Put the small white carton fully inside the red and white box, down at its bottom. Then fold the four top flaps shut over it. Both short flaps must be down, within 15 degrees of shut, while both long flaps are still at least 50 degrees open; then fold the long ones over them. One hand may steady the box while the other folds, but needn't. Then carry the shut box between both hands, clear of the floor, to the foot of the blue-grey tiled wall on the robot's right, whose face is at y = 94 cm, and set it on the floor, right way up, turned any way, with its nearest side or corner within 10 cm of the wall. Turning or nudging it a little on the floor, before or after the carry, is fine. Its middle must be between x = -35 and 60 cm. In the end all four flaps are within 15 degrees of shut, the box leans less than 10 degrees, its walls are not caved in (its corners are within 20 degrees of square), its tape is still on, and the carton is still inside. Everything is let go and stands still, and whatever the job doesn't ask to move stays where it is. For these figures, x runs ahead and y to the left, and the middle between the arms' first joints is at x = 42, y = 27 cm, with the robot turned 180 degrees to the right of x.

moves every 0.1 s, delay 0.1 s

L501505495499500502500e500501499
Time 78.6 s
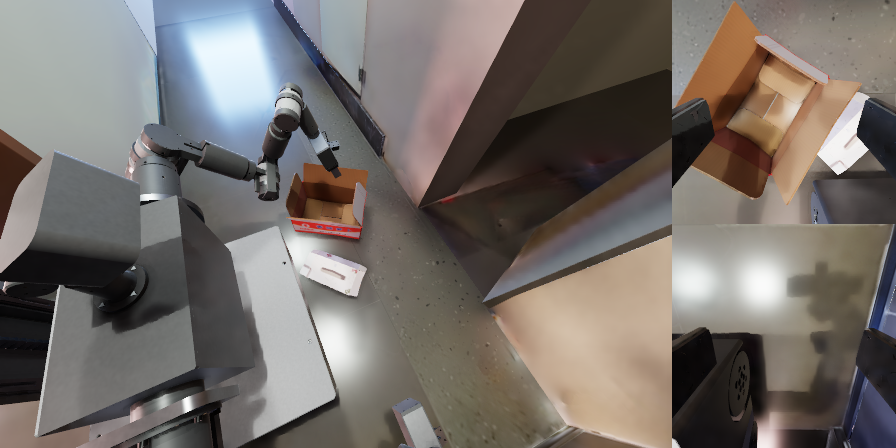C560 R540682211500600500536500407087e518655173 L498665402532594511537499407086e444652390

L504517482498500506500e501502496
L506533465497501512500e503504491
L502548450497501517500e504506486
L494559441498499520500e503507483
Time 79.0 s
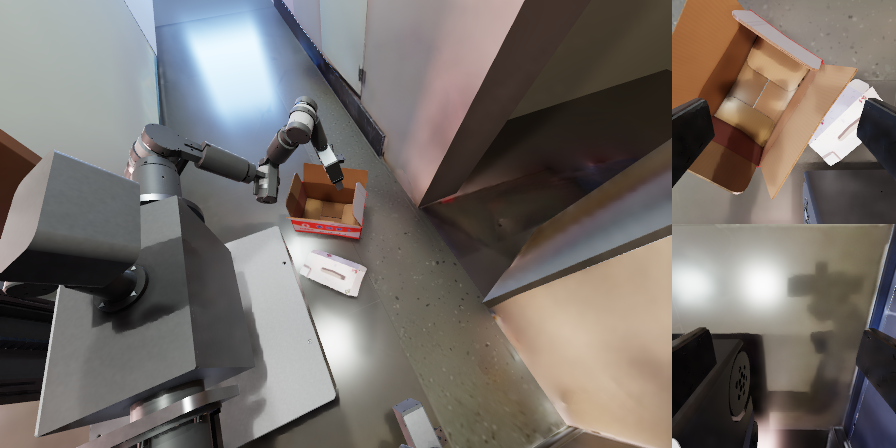C560 R540682211500600500536500407087e518655173 L500676391519598508537500407086e444654387

L483566438500497523500e503508480
L472567440502496524500e504507478
L463562447505495522500e502507478
L459554457507494519500e501507480
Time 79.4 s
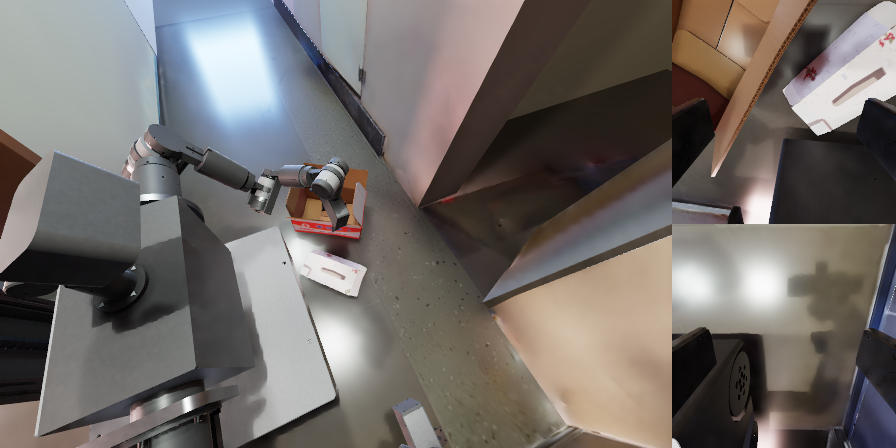C560 R540682211500600500536500407087e518655173 L489708362481598509541517410086e446657377

L461544468508494516500e501505482
L468531479508495512500e501503486
L481516490505497506500e500502492
L493505497e499501498
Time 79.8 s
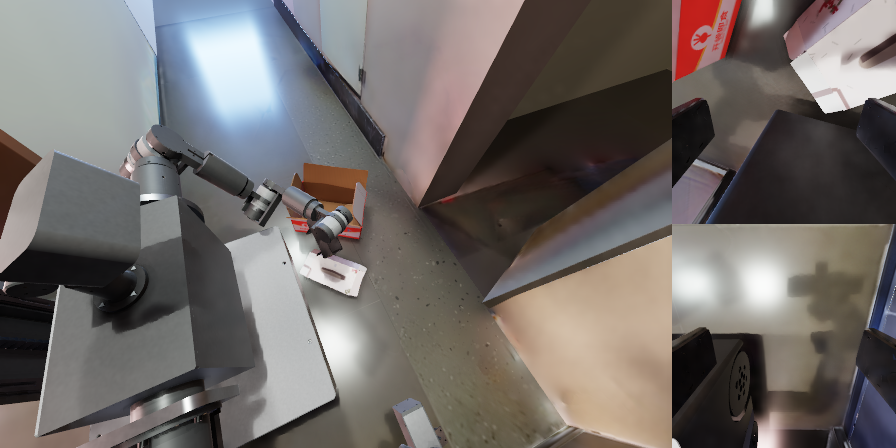C560 R540682211500600500536500407087e518655173 L476722352463592516543532416086e446659371

hold
hold
hold
hold
L498505501500500500460
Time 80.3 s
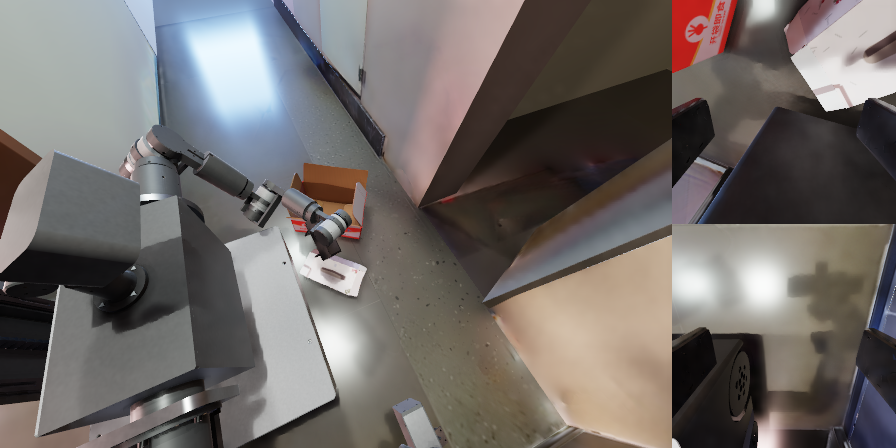C560 R540682211500600500536500407087e518655173 L475723351462591516543533416086e446660371

L495511501500500500460
L494512501500500500468
L495513501500500500480
L495513501500500500493
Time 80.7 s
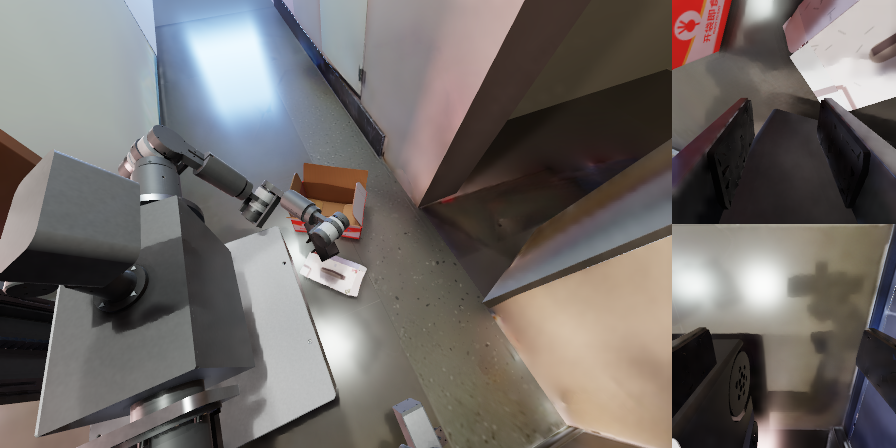C560 R540682211500600500536500407087e518655173 L474727351463591516544532416034e444662371

L495512501
L495512501e492509494
L496511500e493509493
L495511501500500500477
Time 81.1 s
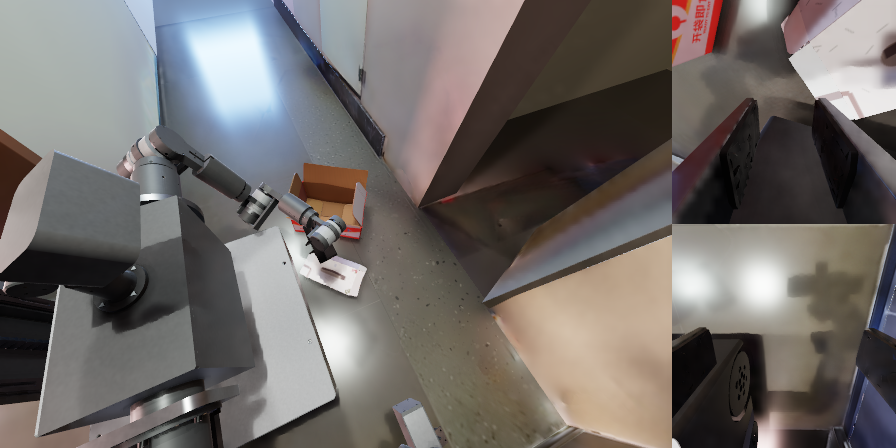C560 R540682211500600500536500407087e518655173 L472732352463591516544533416030e441665371

L495512503500500500477
L495512503501500500495
L495512502
L494512503
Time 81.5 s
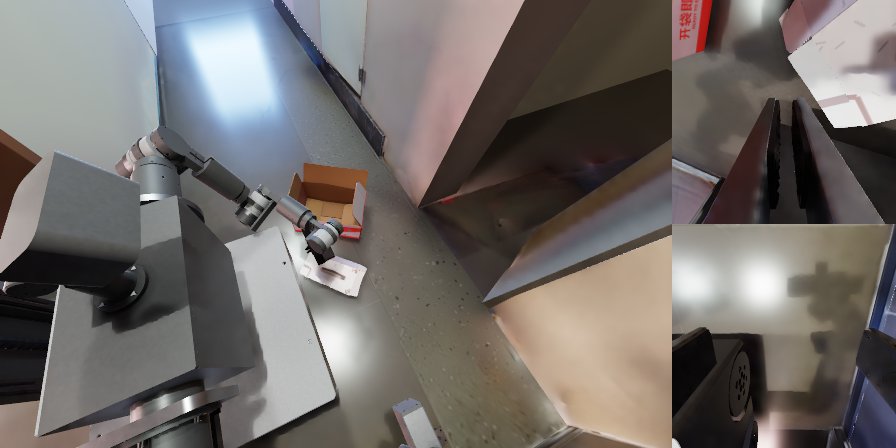C560 R540682211500600500536500407087e518655173 L470737352463591516544533416005e439667371

L494512503
L495513503e492507495
L496510502e493507494
L495510501
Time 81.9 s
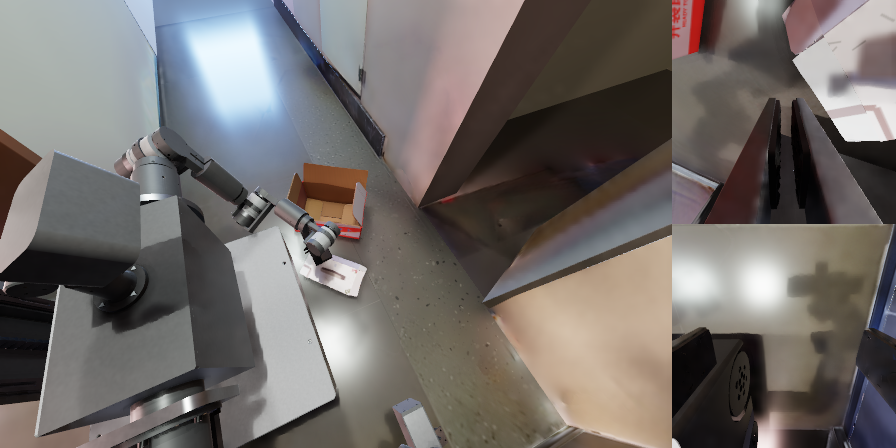C560 R540682211500600500536500407087e518655173 L467743354463591517544533416005e436669370

L495511502
L495512502
L495513503
L495512503
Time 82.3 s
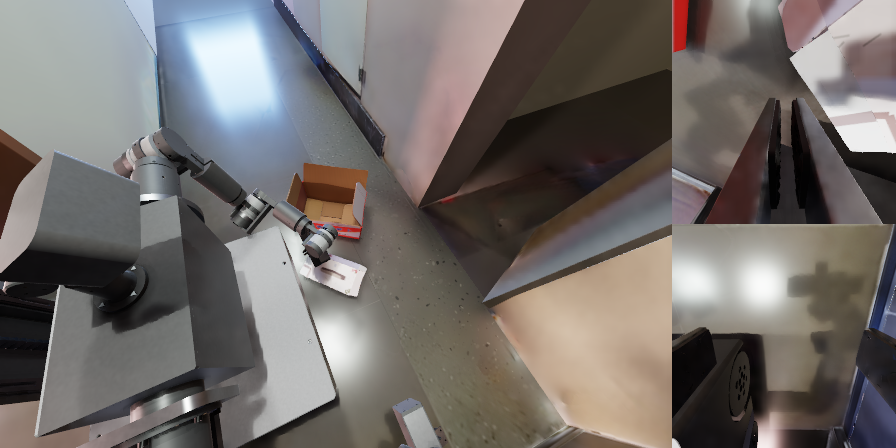C560 R540682211500600500536500407087e518655173 L466747354463591516544533416005e434671370

L495512503
L495512503e493506495
L496509502e493505494
L495510502
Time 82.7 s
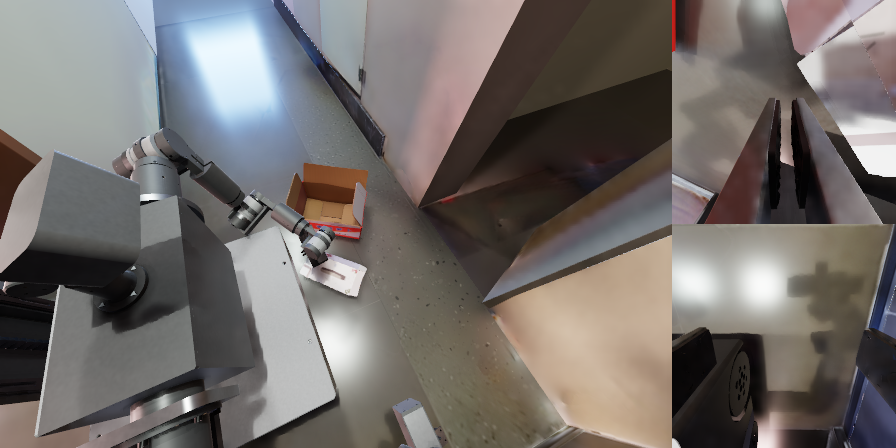C560 R540682211500600500536500407087e518655173 L463753355463591517544533416005e431673370

L495512503
L495512503
L497508503
L504503498498502499500
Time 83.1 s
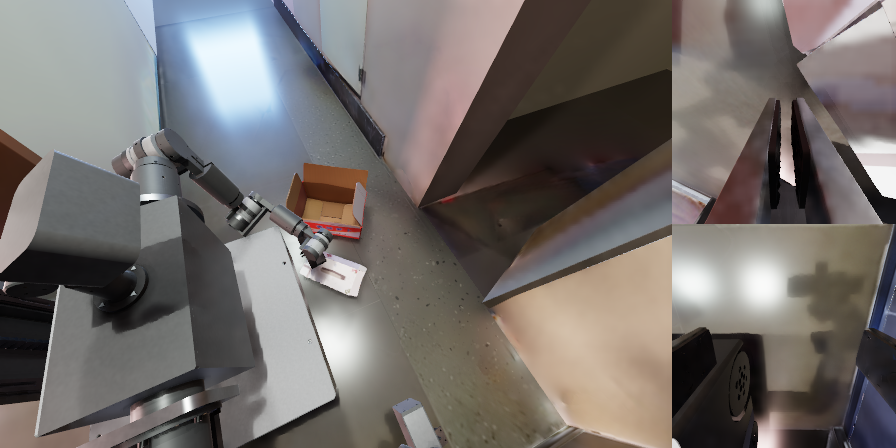C560 R540682211500600500536500407087e518655173 L462757356463591517544533416005e429674369

L510501493497504497500
L512500492497504496500
L511500492497503497500
L511500492497503497500
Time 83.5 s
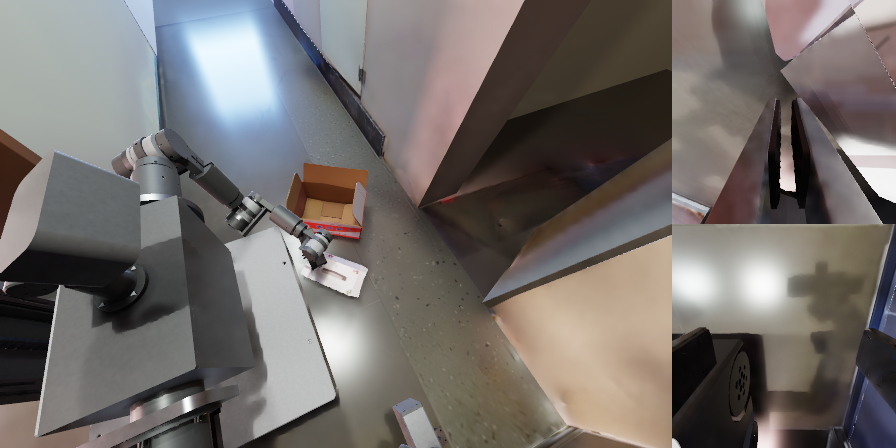C560 R540682211500600500536500407087e518655173 L465758354467593514541528413005e429674369

L511500493497504496500e498502495
L510501493497504496500e497503495
L511501491497503496500
L511501491497504496500
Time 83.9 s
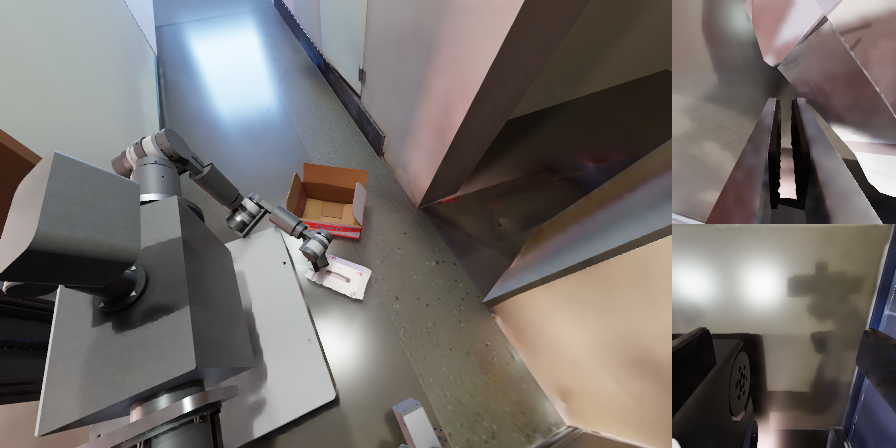C560 R540682211500600500536500407087e518655173 L470759351473596512537522410005e429675368

L511500492496504496500
L511500492496504496500
L507500495498503497500
L507501495498503497500
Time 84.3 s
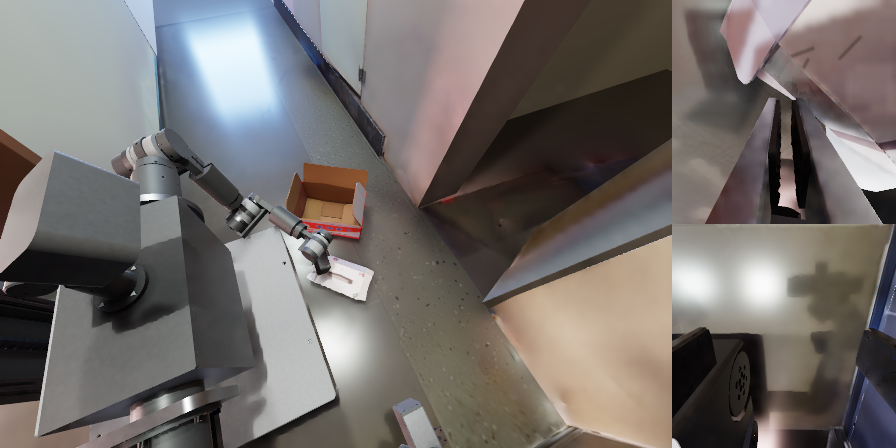C560 R540682211500600500536500407087e518655173 L475759347480598508533515407005e429675368

L510501493497504497500
L511500492497504496500
L511500491497504496500
L511501492496504496500
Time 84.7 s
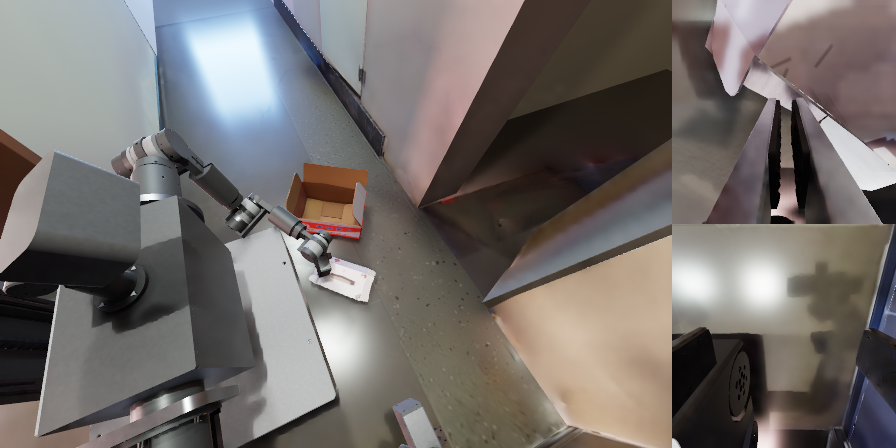C560 R540682211500600500536500407087e518655173 L479759343485599505529509405005e429675368

L508500495497502497500
L507500494498502497500e498502495
L510501492497504497500e498502495
L511501491497504496500
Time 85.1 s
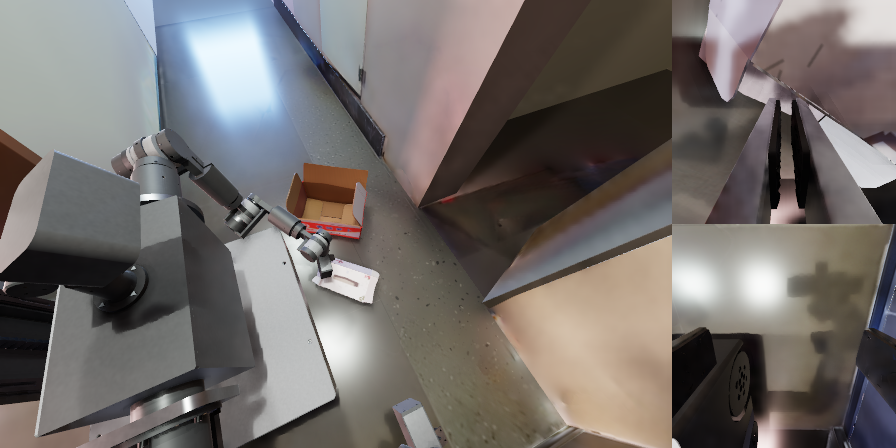C560 R540682211500600500536500407087e518655173 L483759341491600501524503403005e428675368

L511500492497504496500
L511500492496504496500
L508500494497502497500
L500494499500504498500
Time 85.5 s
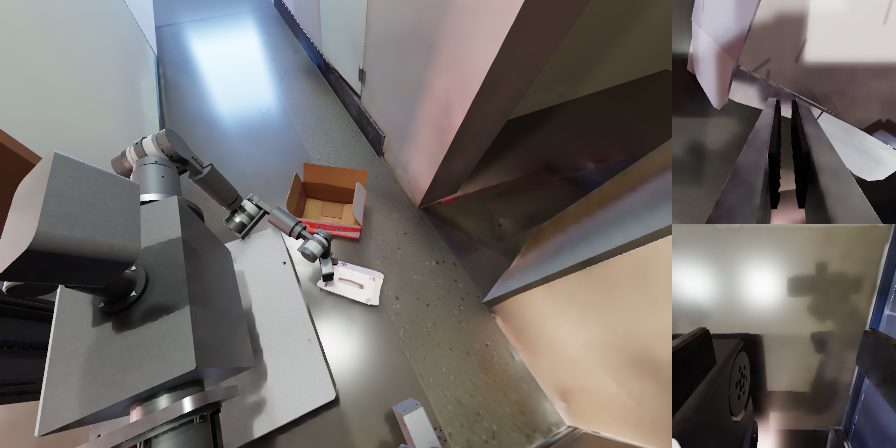C560 R540682211500600500536500407087e518655173 L488760336497600496518496402005e428675368

L496488501501506499500
L502480500501510498535
L508474499501514497535
L517474506501515497540
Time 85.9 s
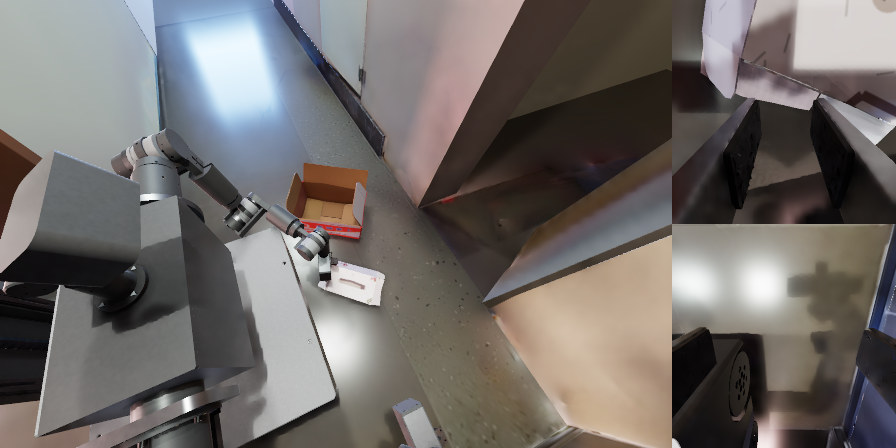C560 R540682211500600500536500407087e518655173 L489751336500600497503497400040e429674370

L524475513501516496540e513490505
L524479512502516496523e511491503
L522484510502515496508
L512491505500508498500
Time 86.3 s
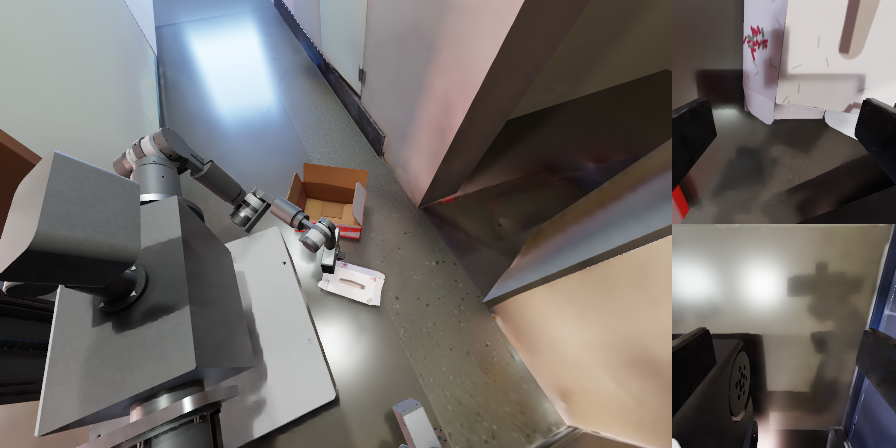C560 R540682211500600500536500407087e518655173 L497743340504600499481499402084e433671372

L502498501
hold
hold
hold
L496503502500501500485
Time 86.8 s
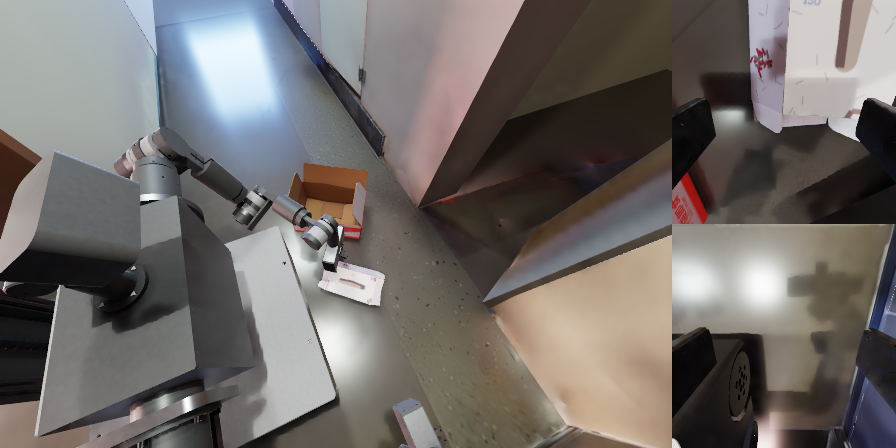C560 R540682211500600500536500407087e518655173 L500741341506600498477500403085e435670373

L492508504500501501485
L491509505500501502495
L491509505
L490509505500501501500e489508499
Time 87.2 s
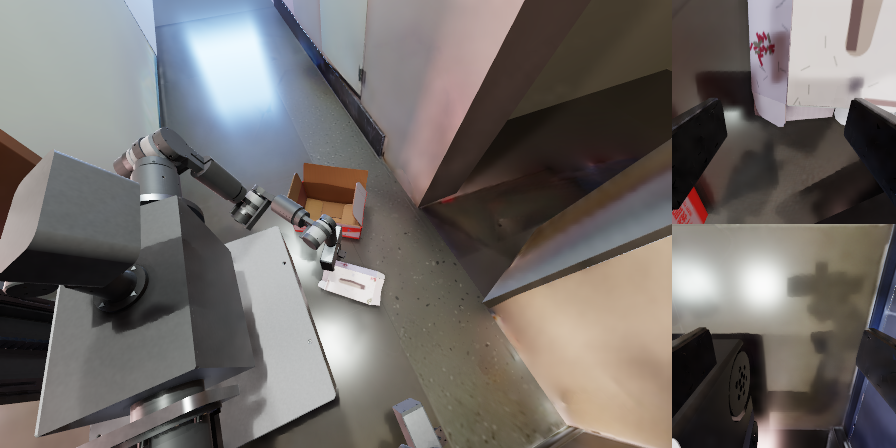C560 R540682211500600500536500407087e518655173 L496745343504600498476499403070e432672374

L490509505500502501500e489508497
L490509504
L490509505499501501500
L490509505499501502500
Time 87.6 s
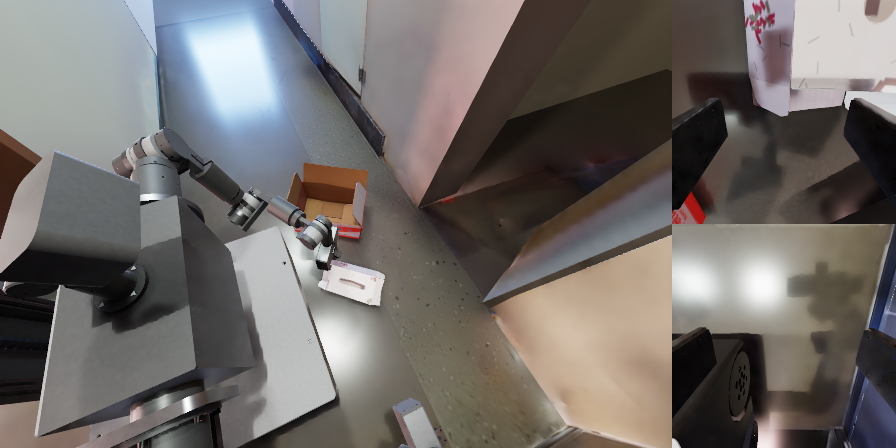C560 R540682211500600500536500407087e518655173 L492748345503600498473499404070e428674374

L491509505500501502500
L491509505
L490509504500502501500e490506498
L490509504e490506497
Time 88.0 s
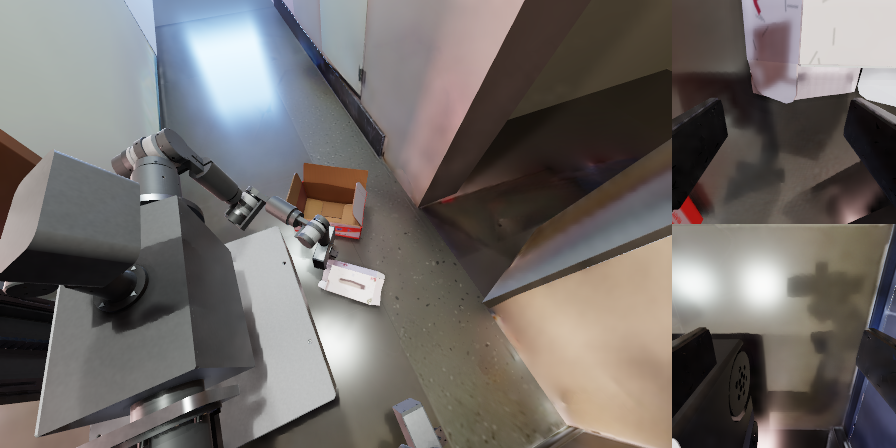C560 R540682211500600500536500407087e518655173 L488752347500600498472498404070e426675376

L490509504499501501500
L495511503
L500513503
L501511502
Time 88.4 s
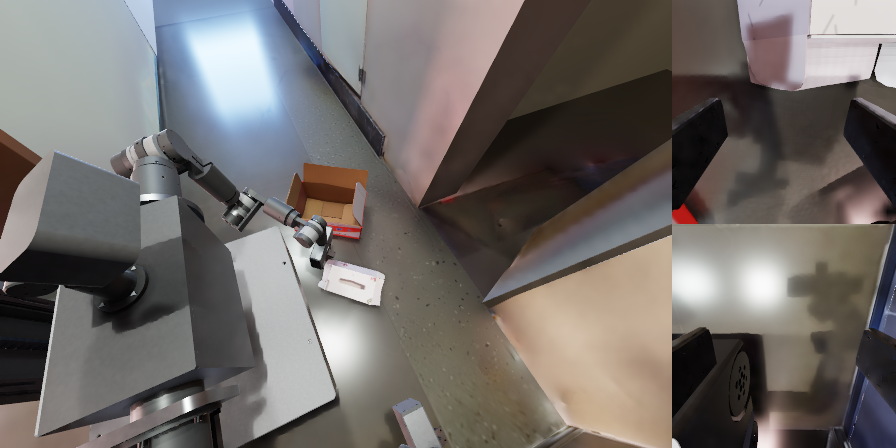C560 R540682211500600500536500407087e518655173 L485757349500600497470497405070e423677376

L503510500500500500491
L506511499500500500491
L508510498500500500488
L509509496500500500490
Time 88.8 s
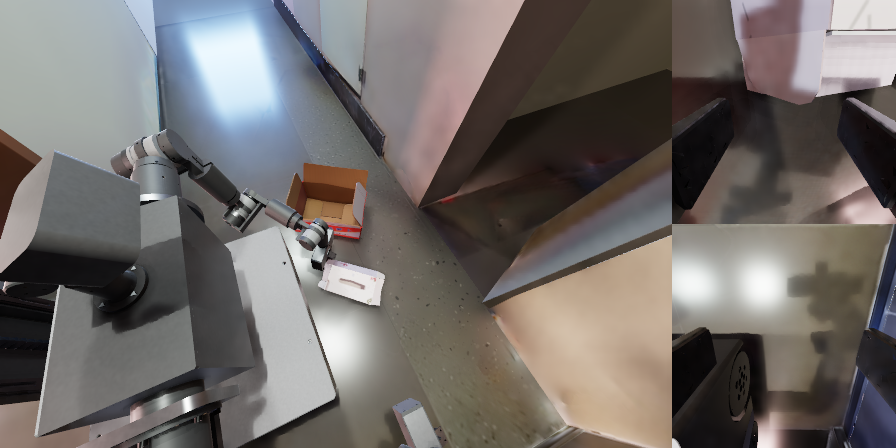C560 R540682211500600500536500407087e518655173 L486762349499600497470497405058e424676375

L506505497
L507504499
L510506499
L510504498500500500490
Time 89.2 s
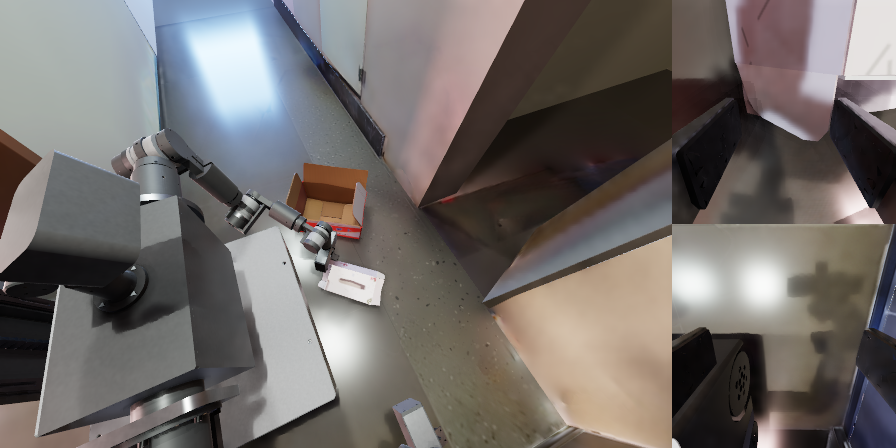C560 R540682211500600500536500407087e518655173 L490765348499600497470497405052e427675373

L508503497500500500490
L505501497500500500488
L502500498500500500490
L502499502500500500489
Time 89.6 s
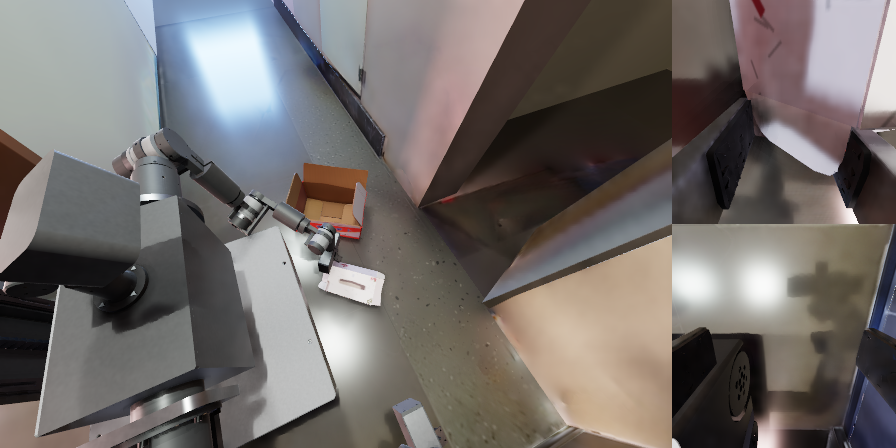C560 R540682211500600500536500407087e518655173 L492766347499600497470497405035e431673371

L502497504500500500491
L502495505500500500488
L503495507500500500490
L503495507500500500488
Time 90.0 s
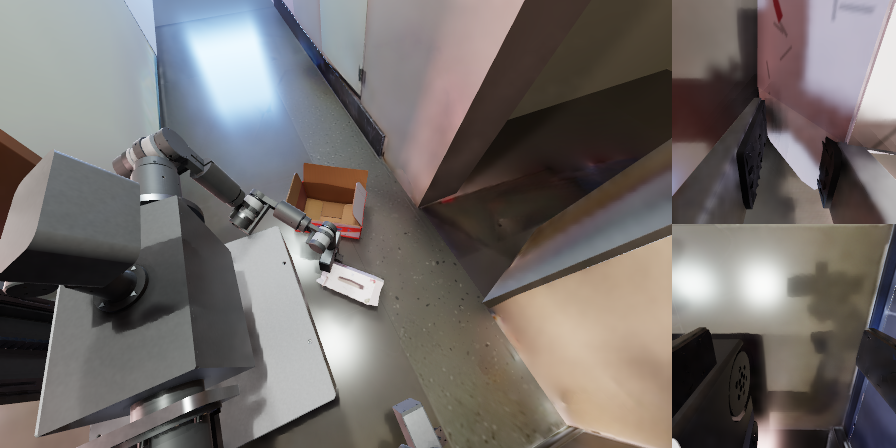C560 R540682211500600500536500407087e518655173 L494765348499600497470497405020e431673371

L502495508500500500490
L502497506500500500493
L501498505
L501498503500500500495e503497507
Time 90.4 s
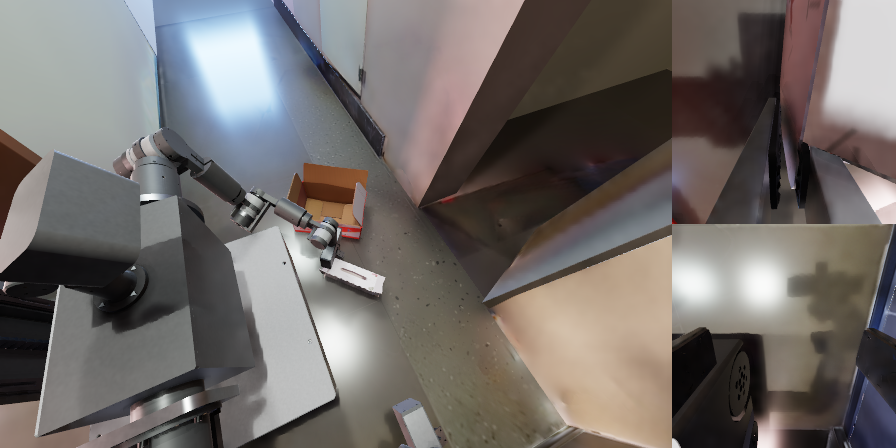C560 R540682211500600500536500407087e518655173 L494763351499600497470497405004e431672373

Le503497506
L500498500
L500497500
L499488498
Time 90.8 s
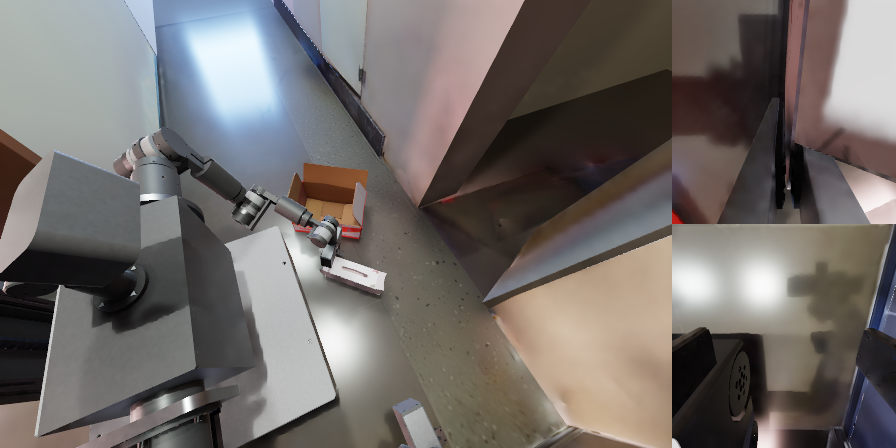C560 R540682211500600500536500407087e518655173 L495762352499600497470497405001e432671375

L498480496
L497466491502500500499
L496455487505500500499
L495452486506501499499
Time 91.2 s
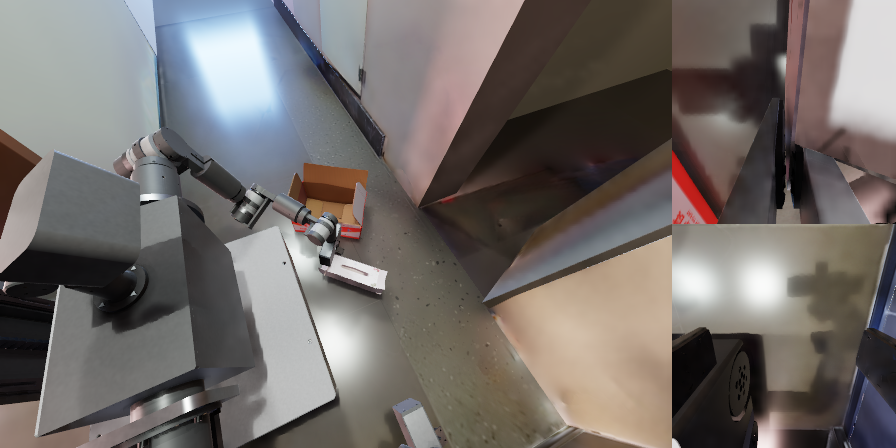C560 R540682211500600500536500407087e518655173 L494750350499600500471499404001e432671376

L495451485506501499499
L497451490506500500499
L499450494506500499499
L499450496506500499499e515490485
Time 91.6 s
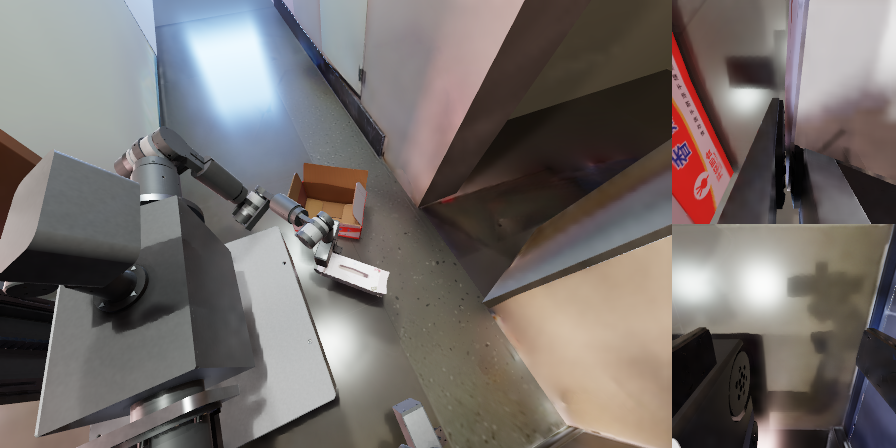C560 R540682211500600500536500407087e518655173 L492729344499600509471508405001e436669371

L499450496506500499499e517487483
L501455500505501499499
L503460506503501500499
L503462507502500500499
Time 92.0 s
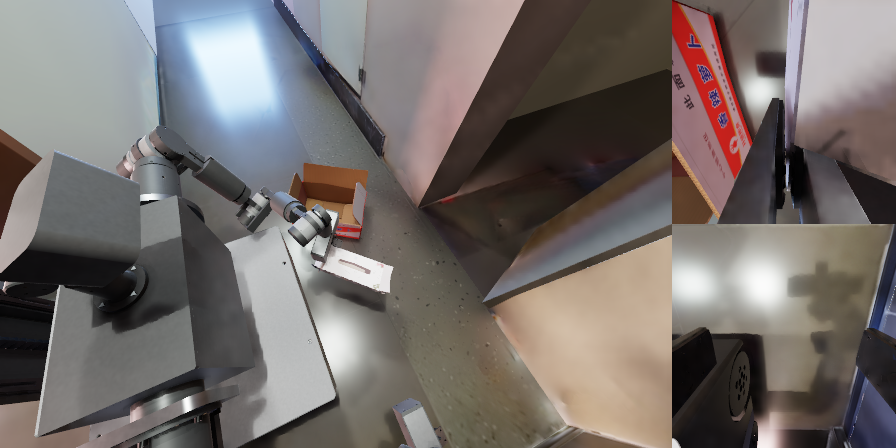C560 R540682211500600500536500407087e518655173 L492708344501599517470516406001e443663367

L503462507503500499499
L503462507e518476506
L503461507502500500499e520472510
L502478504
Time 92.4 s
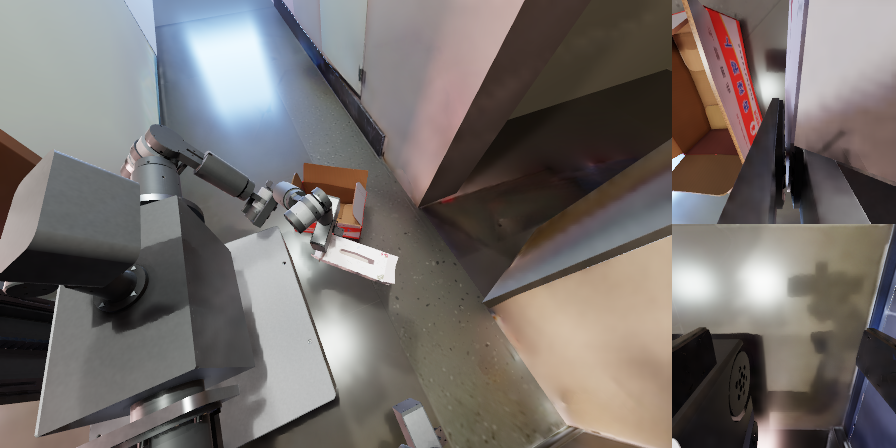C560 R540682211500600500536500407087e518655173 L493692347501598520470519406001e450655367

L501495501
hold
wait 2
L498503505e498502504
L495509520499498502499e493507515
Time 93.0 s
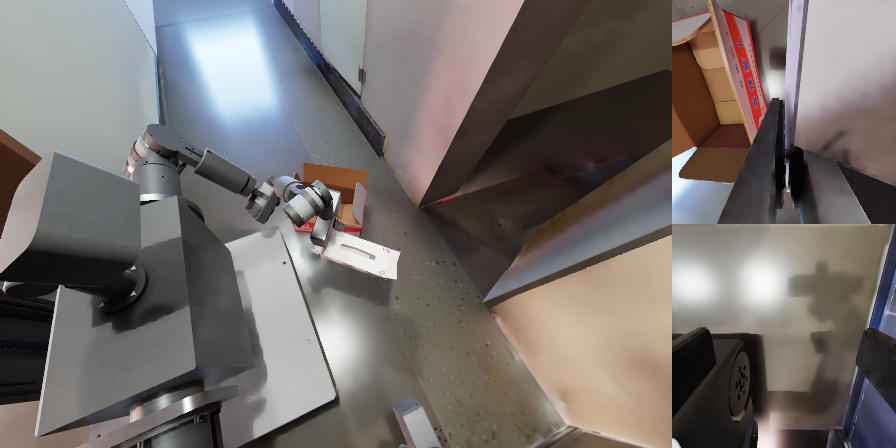C560 R540682211500600500536500407087e518655173 L493688349501598521470521407001e451653371

L490517540498496505499e486511529
L484521558497494505499e478514542
L477521572498493504499e469514551
L471518581499492504499e462511555
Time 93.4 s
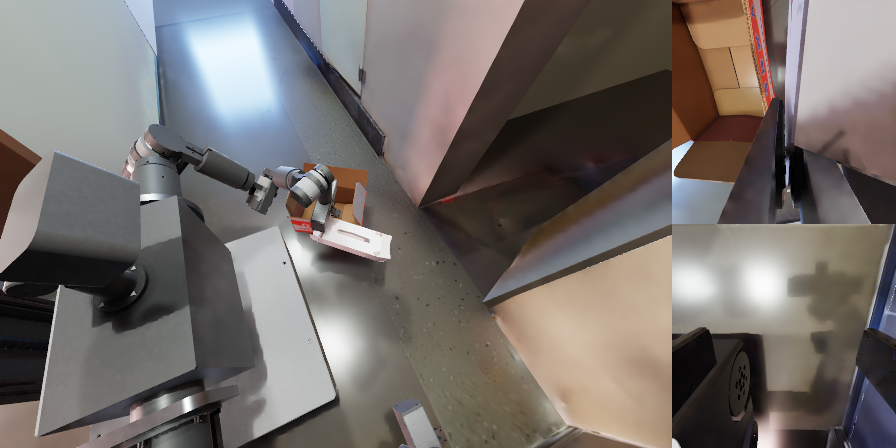C560 R540682211500600500536500407087e518655173 L488695368494598518475516404001e444656383

L467512586500492502499e457506555
L464503587502493500499e453500553
L462494583504494499499e453493549
L463487575506495499499e456489541
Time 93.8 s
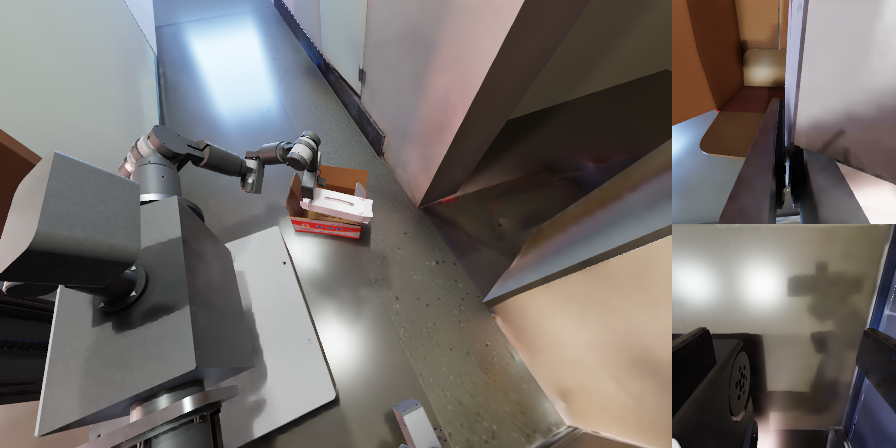C560 R540682211500600500536500407087e518655173 L473698405491598518485516402001e426658405

L468484562506497499499e463487532
L476485545505498498499e471488523
L485490526504499499499e483492513
L494497509e494497504
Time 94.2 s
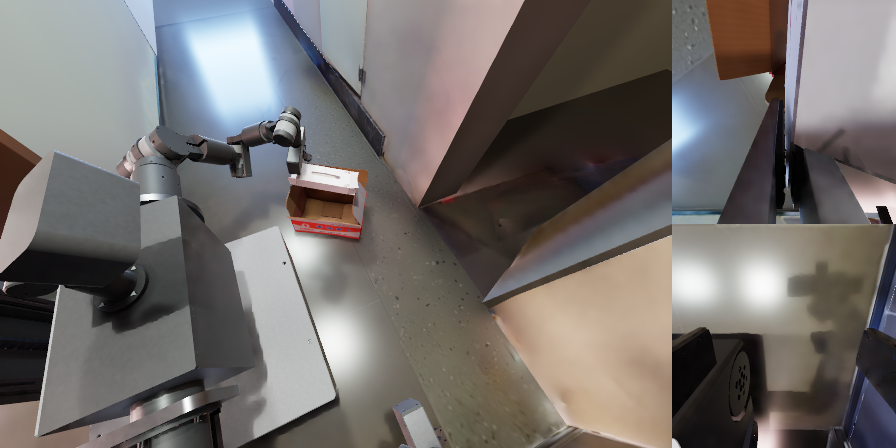C560 R540682211500600500536500407087e518655173 L461692429492596525490525404001e411654418

hold
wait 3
L497505501502500504499
L494510502505501509499
L494509502506501509499
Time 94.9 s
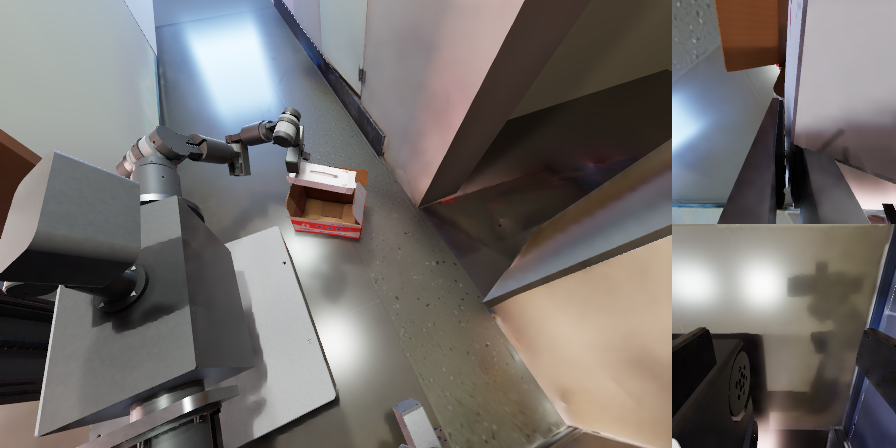C560 R540682211500600500536500407087e518655173 L459694430486594529487528405001e411653419

L494509502506501508499
L493511503506502509499e506495502
L494510502506501509499e507494502
L500509502507502507499
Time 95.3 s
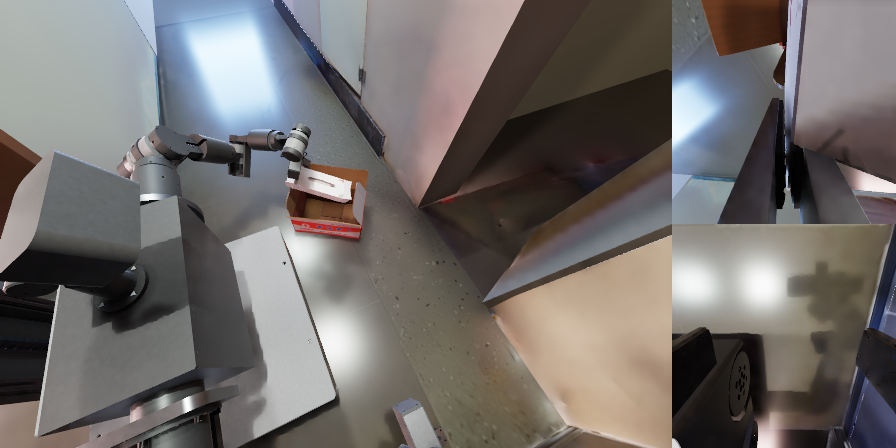C560 R540682211500600500536500407087e518655173 L456698431475589537482533407001e414653418

L505510501508503506499
L504507500505501504499
L505507499505501504499
L507510500507503505499
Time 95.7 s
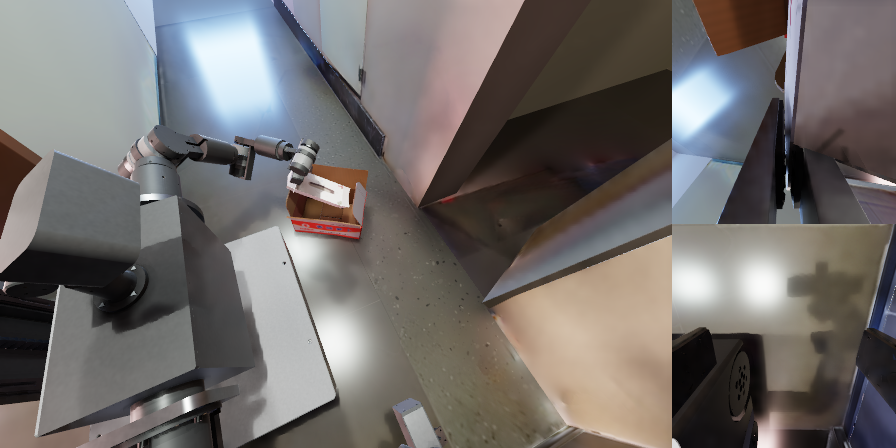C560 R540682211500600500536500407087e518655173 L457702431468582547476541412001e419653416

L505507500504502503499e509499496
L505506499503501501499
L507509499503501501499
L508511499503502500499
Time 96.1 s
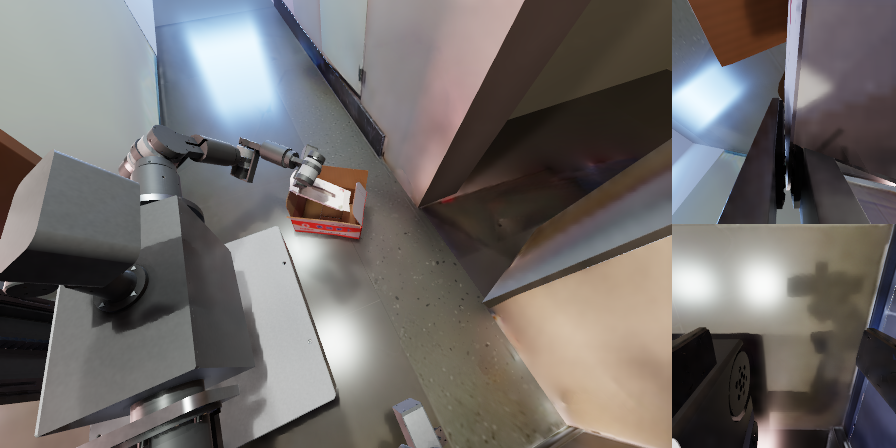C560 R540682211500600500536500407087e518655173 L459705431466578552472545415001e422653414

L508511499503502500499
L507512499503501500499
L507510499502501500499e503511488
L505510499501501499499e500512489
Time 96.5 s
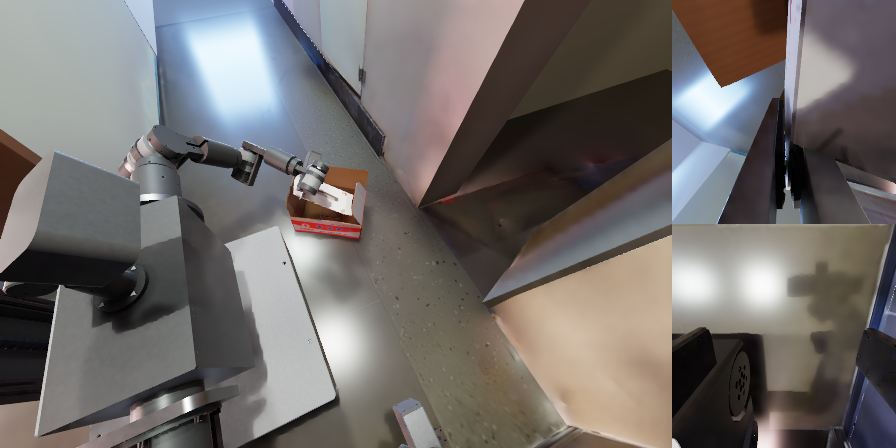C560 R540682211500600500536500407087e518655173 L463710431468576557470548418001e424655411

L503513499
L503514500500500498499
L503513499500500497499
L502508499e497509493
